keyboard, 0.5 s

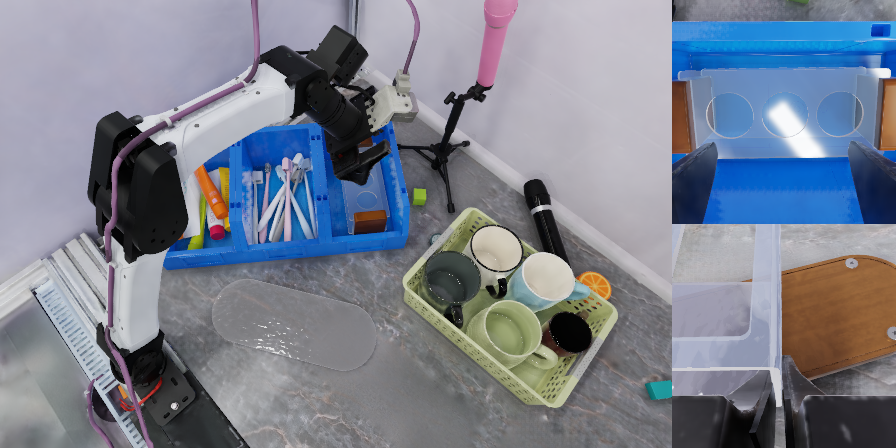R 383 703 -190, 45 23 87, 89 1 -46, 4. L 46 630 462, 60 80 6, 12 -1 -99, 82. Camera 767, 0 89 46, 100 0 0

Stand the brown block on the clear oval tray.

R> r3 s2 z22 L> d10 f34 w3 k1 j13
